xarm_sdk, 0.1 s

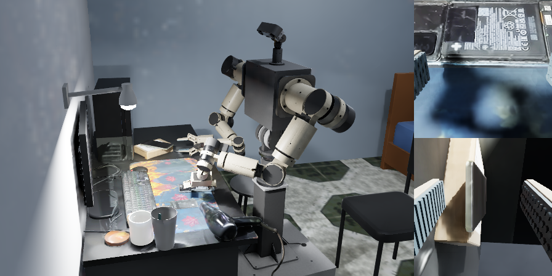R 365 -335 69, 89 -44 -10, 8 -7 99, 52. L 407 97 27, -18 -72 -67, -97 24 0, 76. Camera 948 1674 871, -32 -88 -34, -94 34 0
right.set_servo_cartesian([364.7, -335.0, 68.8, 95.8, -1.7, 63.8])
right.set_gripper_position(587)
left.set_servo_cartesian([407.2, 97.0, 26.7, 179.9, -48.2, -103.6])
left.set_gripper_position(850)

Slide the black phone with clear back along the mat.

right.set_servo_cartesian([364.6, -335.1, 68.9, 95.7, -1.6, 63.9])
right.set_gripper_position(596)
left.set_servo_cartesian([406.0, 94.8, 14.6, 179.8, -48.2, -103.7])
left.set_gripper_position(845)
